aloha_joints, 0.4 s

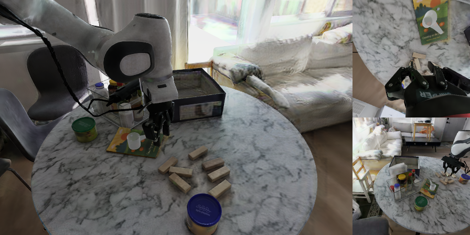R joints -13 25 -5 -104 1 132 64, 620 -202 137, 1 -2 -100, 99 12 0, 53. Camera 222 -531 569, 68 47 -57, 57 -82 0
[-0.226, 0.441, -0.089, -1.824, 0.026, 2.304, 1.116, 0.60]

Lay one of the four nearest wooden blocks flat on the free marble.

[-0.281, 0.502, -0.114, -1.788, 0.082, 2.305, 1.136, 0.59]
